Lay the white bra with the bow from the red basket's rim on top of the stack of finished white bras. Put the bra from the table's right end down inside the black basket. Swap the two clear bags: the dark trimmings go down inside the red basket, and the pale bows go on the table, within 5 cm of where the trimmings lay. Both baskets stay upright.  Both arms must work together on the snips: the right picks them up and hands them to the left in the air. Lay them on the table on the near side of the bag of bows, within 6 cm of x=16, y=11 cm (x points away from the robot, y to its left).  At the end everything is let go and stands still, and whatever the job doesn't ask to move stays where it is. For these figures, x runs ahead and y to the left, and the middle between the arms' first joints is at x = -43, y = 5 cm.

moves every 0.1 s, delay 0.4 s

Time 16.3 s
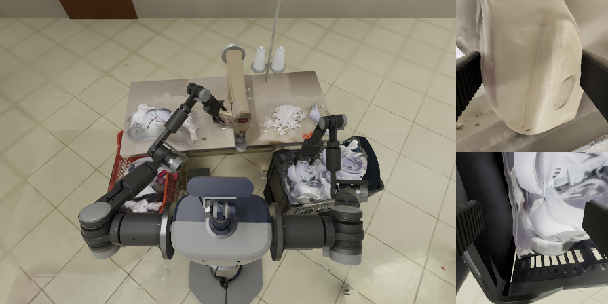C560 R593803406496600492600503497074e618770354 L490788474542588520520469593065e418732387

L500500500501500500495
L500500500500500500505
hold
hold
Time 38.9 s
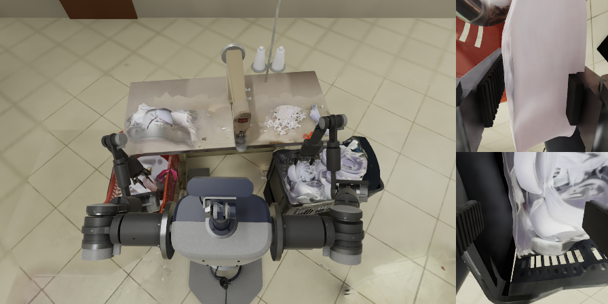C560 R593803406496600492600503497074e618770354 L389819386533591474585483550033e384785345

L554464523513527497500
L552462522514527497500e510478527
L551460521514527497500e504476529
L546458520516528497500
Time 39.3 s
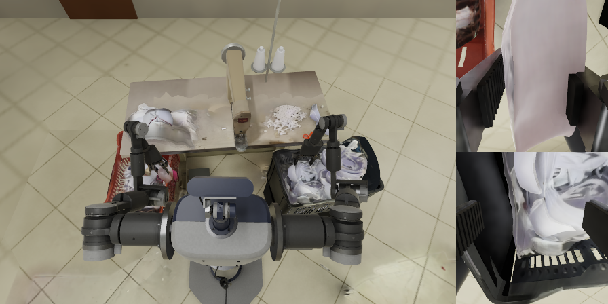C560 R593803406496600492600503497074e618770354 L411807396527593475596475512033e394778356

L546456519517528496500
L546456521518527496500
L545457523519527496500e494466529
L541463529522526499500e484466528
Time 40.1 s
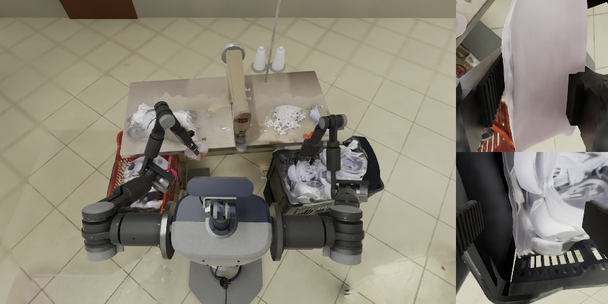C560 R593803406496600492600503497074e618770354 L454774412527596499567481428033e403758377

L518498553525518512500e484479512
L514502559523518516500
L516504560521518518500
L514504554518516517500
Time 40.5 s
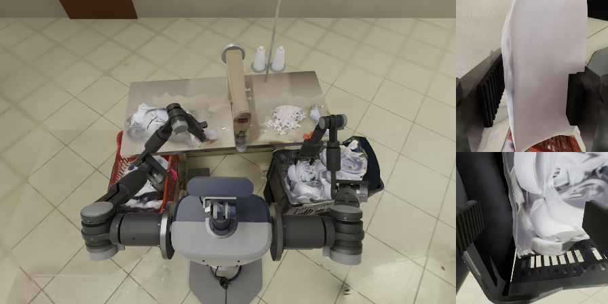C560 R593803406496600492600503497074e618770354 L468766429526593527539516409033e399748384

L512506547515513515500e515497501
L508509536510509510500e517509496
L510514523506506506500
L507517519504504504500
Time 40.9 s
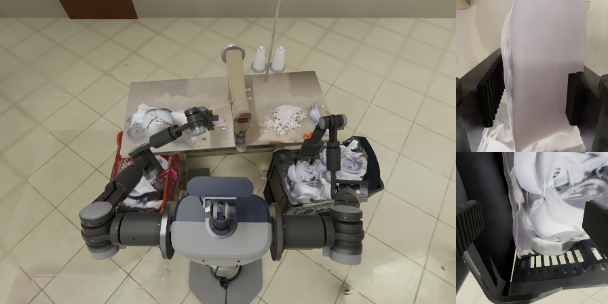C560 R593803406496600492600503497074e618770354 L476766453518584551506551414033e397740388

L504519518503503503500
L503521515502502502500e512518491
L502523512e515521488
L505524506
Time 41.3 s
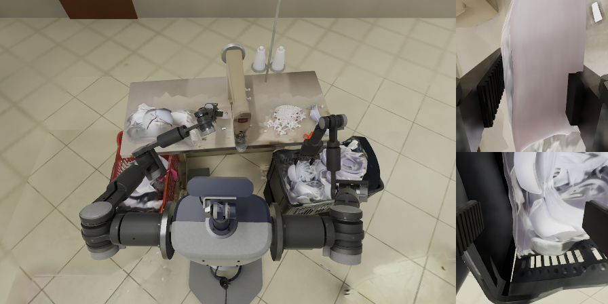C560 R593803406496600492600503497074e618770354 L479770468514578561488563423033e400740388

L504520506
L502511503
L500504500e505504497
Le504503498
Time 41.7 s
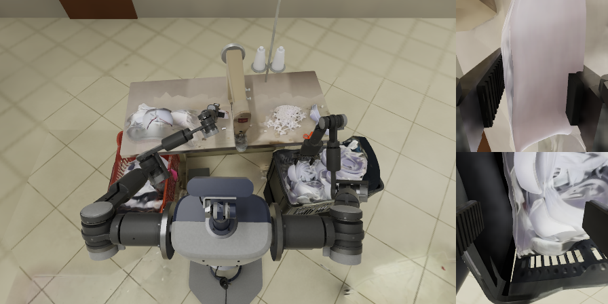C560 R593803406496600492600503497074e618770354 L481778474513576564484565426033e403745385

hold
hold
hold
L502503506500500501533
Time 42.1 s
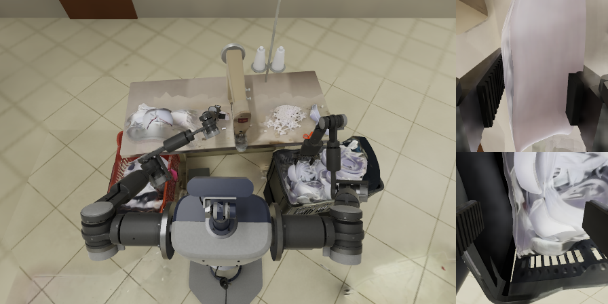C560 R593803406496600492600503497074e618770354 L482782476514576563484565425033e404747384

L504505511500500501533
L503503508500500500525
L501501502500500500507
hold
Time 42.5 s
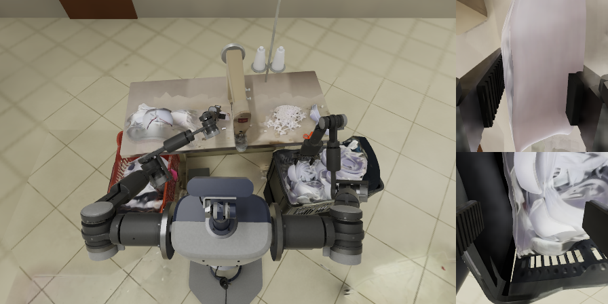C560 R593803406496600492600503497074e618770354 L482783476514576563484564425037e405747384

hold
L498504492
L497507484
L495510478
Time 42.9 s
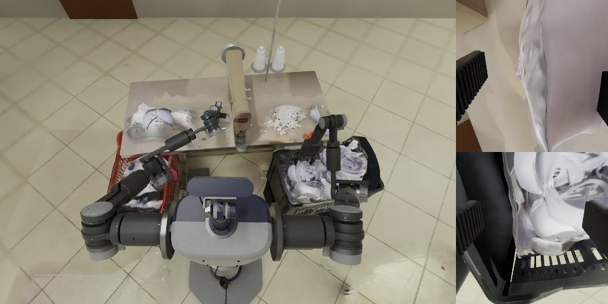C560 R593803406496600492600503497074e618770354 L483784478513577563484564425065e406747384

L494512475e496526485
L494510473e498528482
L497509469
L497501470498499498500
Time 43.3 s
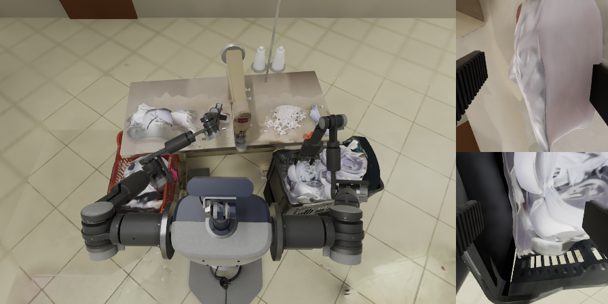C560 R593803406496600492600503497074e618770354 L483784474514576563484565426065e405750382

L495495470496498497500
L495480465491496494500
L495469461487495492500e514495501
L496461457485495490500e516489505
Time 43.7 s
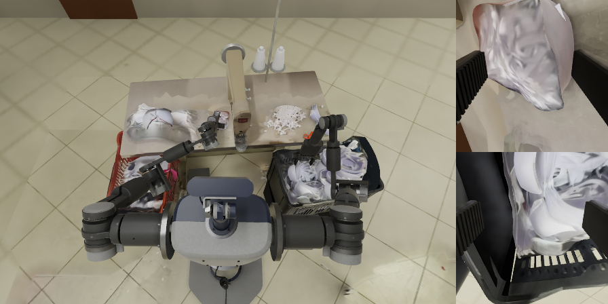C560 R593803406496600492600503497074e618770354 L480787463514576563484564425065e404758377

L498458452484495489500
L499458451483497490500
L502460449482499491500e513477512
L503462448482501492500e510475513
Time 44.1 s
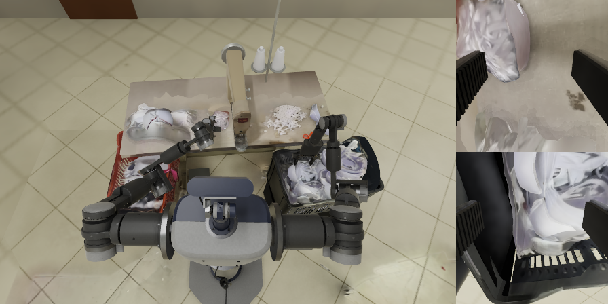C560 R593803406496600492600503497074e618770354 L476780447516584551494553415065e406758376

L501463449482502493500
L503467452484502492500
L504471456486502492500e512487503
L503480469490502495500e498488507
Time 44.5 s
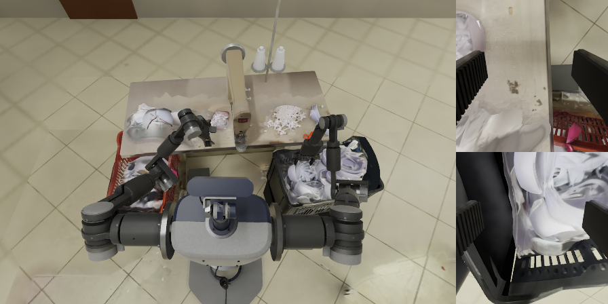C560 R593803406496600492600503497074e618770354 L475765425525593527503527404065e413752379

L499486483494501497500
L499493493497500499500
L501498498e495498503
Le492498503
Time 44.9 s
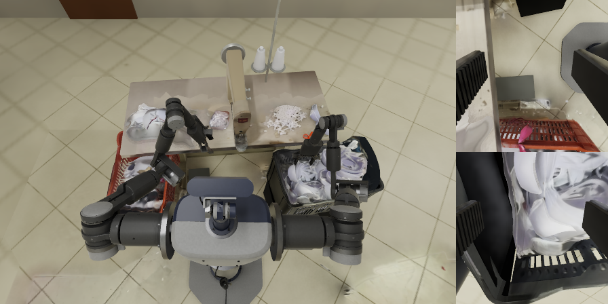C560 R593803406496600492600503497074e618770354 L476753405535594504501504400065e419746381

L498501501
hold
hold
hold
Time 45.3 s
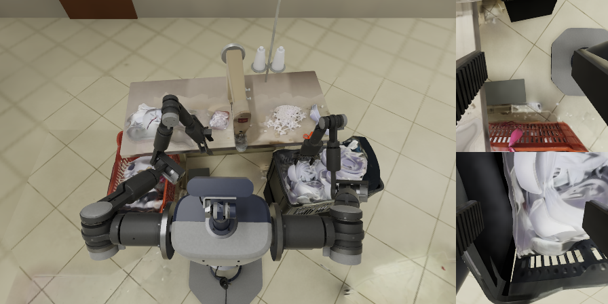C560 R593803406496600492600503497074e618769354 L476750402537593500501500400065e419744382

R502490502
R504480504499500499500
R508464510501500499500
R511452514504500499500
R516448526507498498500e518461524
R521450536509496497500e523455523
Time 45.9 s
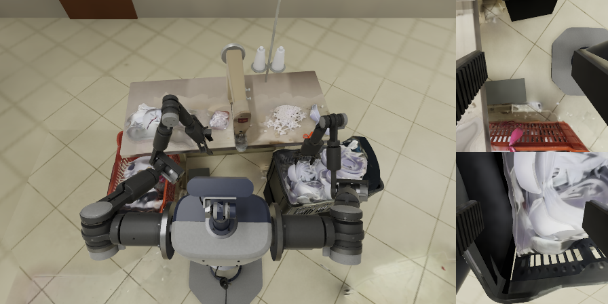C560 R594801406497600492600503497074e618768356 L475750402537593500501500400065e418744382

R528462546508494496500
R529475553507492496500
R529488556506491497500
R529497557506491497500
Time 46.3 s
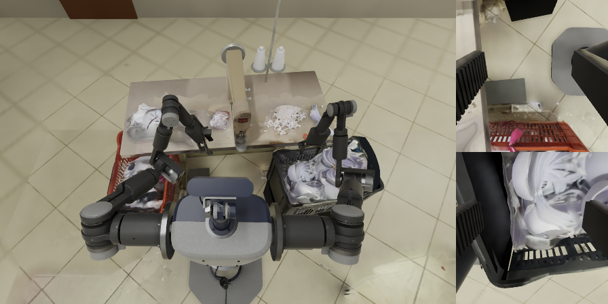C560 R599783414499600498600501500074e622756365 L475750402537593500501500400065e418744382

R529501556506491497500
R528502556506491497500
R525502551505492498500
R521501546504493498500
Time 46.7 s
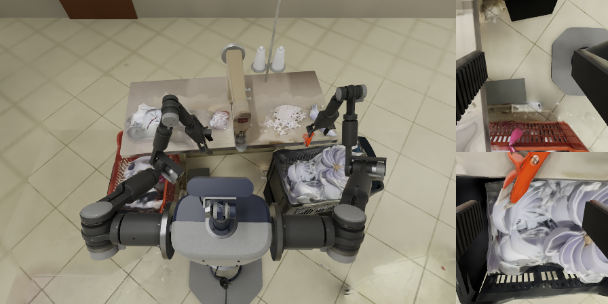C560 R610775436503600509599496514074e627742371 L475750402537593500501500400065e418744382

R515500532502495499500
R508499520502497499500
R504499510
R500500502
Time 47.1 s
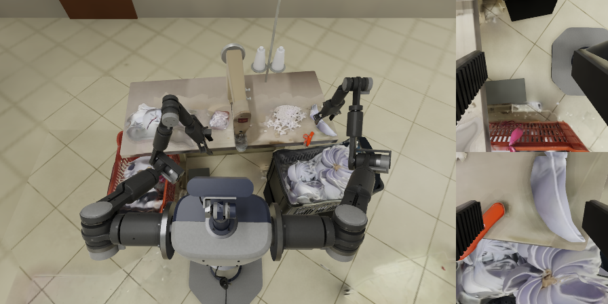C560 R623776459505598518596490526074e628733374 L475750402537593500501500400065e418744382

hold
hold
R498507502
R496515504499499500500
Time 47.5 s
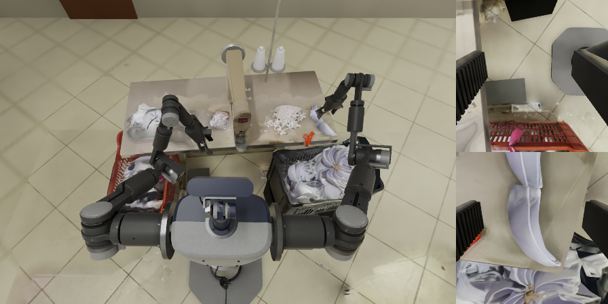C560 R627776466506598520595488529074e627729377 L475750402537593500501500400065e418744382

R494521506
R494525506500499500500
R496524505
R498522503
R499520503
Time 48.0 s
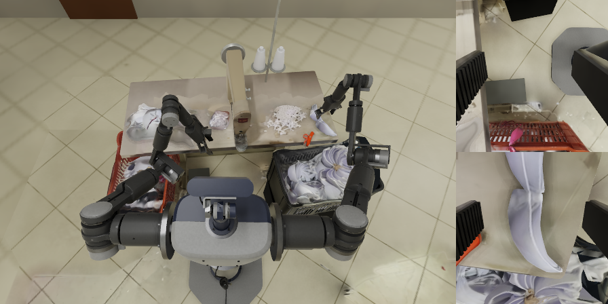C560 R626779468506598520595488530074e626730377 L475750402537593500501500400065e418744382

R500520503
R500518502
R500515501
R500508501
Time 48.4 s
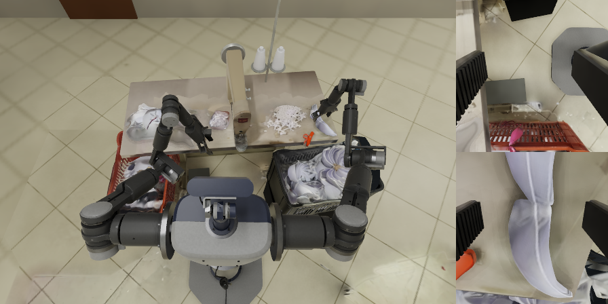C560 R625788470506598521594488531074e624733377 L475750402537593500501500400065e418744382

R500503500
hold
hold
hold
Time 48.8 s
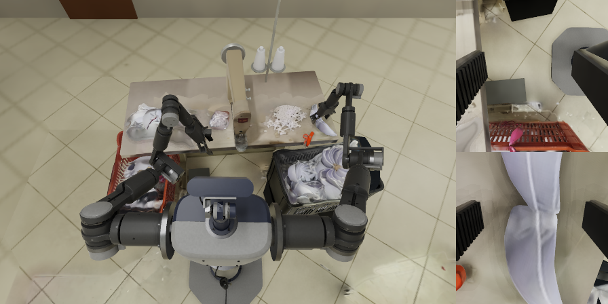C560 R625794471506598521594488531074e623735376 L475750402537593500501500400065e418744382

R500500500500499500495
R500500500500499500495
R500500500500500500495
R500500500500500500491
R500500500500500500491
R500500500500500500491
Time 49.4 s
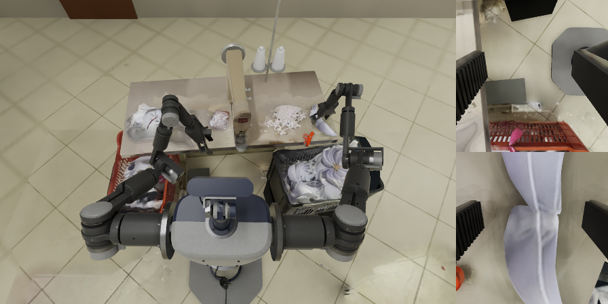C560 R625795471506598520594488531072e623735376 L475750402537593500501500400065e418744382

R500500500500500500491
R500500500500500500491
R500500500500500500491
R500500500500500500491
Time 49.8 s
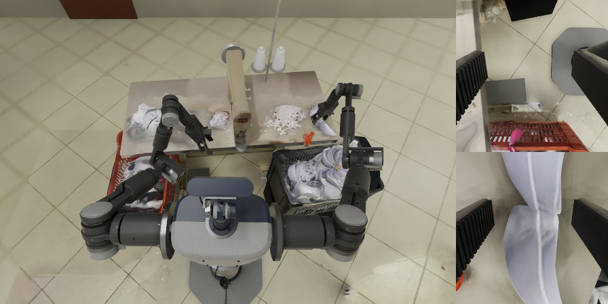C560 R625795471506598520594488531060e623735376 L475750402537593500501500400065e418744382

R500500500500500500491
R500500500500500500491
R500500500500500500491
R500500500500500500491
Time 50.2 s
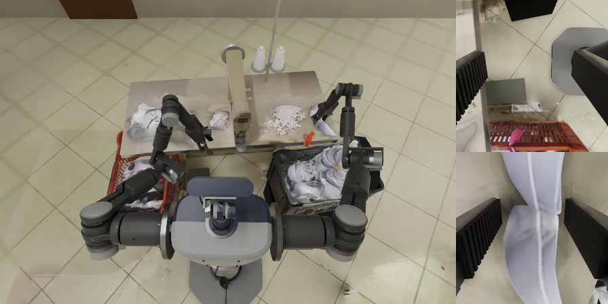C560 R625795471506598520594488531049e623735376 L475750402537593500501500400065e418744382

R500500500500500500491
R500500500500500500491
R500500500500500500495
R500500500500500500495
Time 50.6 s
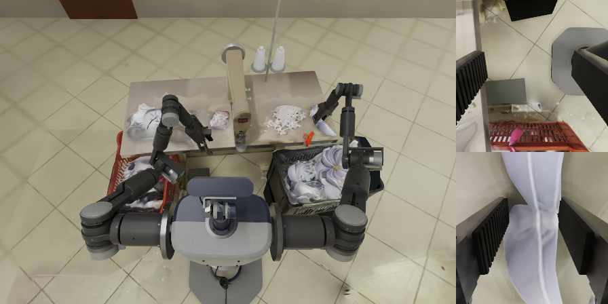C560 R625795471506598520594488531038e623735376 L475750402537593500501500400065e418744382

R500500500500500500495
R500500500500500500505
hold
hold
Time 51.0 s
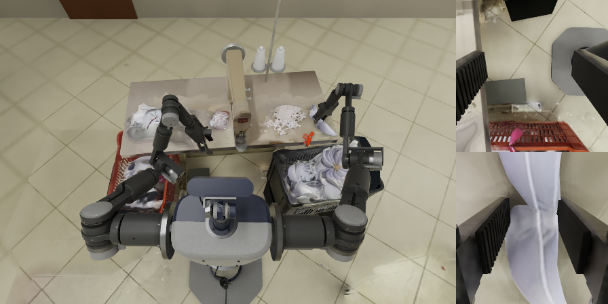C560 R625795471506598520594488531037e623735376 L475750402537593500501500400065e418744382

R500489499
R500478498
R499469491500503501500
R498463485500506501500
R497473471500513501500
R494484459500520502500
R493497449499523502500
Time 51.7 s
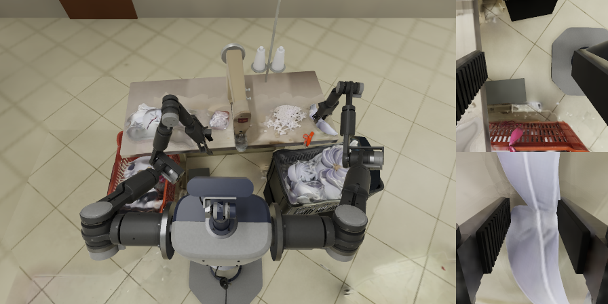C560 R624791469506598519594488531036e623734377 L475750402537593500501500400065e418744382

R492502445499524503500
R491504443499525503500
R491503443499525503500
R490504443498525503500
